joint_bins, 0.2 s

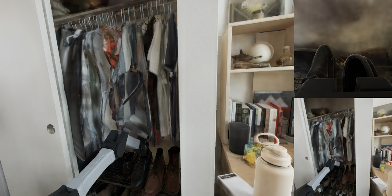R joints 14 171 133 1 -16 11, 643 211 -124, 69 45 -57, 33 -89 -31, 4. Camera -111 -440 492, 79 59 -18, 59 -80 -6

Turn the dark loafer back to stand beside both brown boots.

128 132 134 126 130 130 0
